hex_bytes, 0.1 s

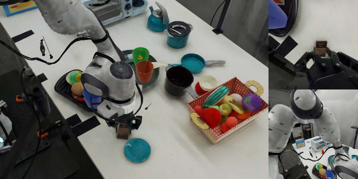R -39 972 583, 0 100 0, 99 0 -13, 50. Camera 982, 0 78 63, 100 0 0

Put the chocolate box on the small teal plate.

800800800800800800B8D
